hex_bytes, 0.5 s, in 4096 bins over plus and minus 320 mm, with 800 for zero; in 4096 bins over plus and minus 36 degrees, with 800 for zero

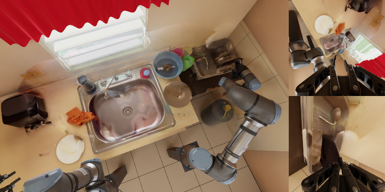R 753 1193 679, -8 45 89, -32 -86 40, 6. L -587 809 -133, 61 49 62, -38 -51 78, 35. Camera 1395, 0 95 30, 100 0 0

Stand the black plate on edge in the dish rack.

8018018028047FE7F4FEC80080080080080080098F
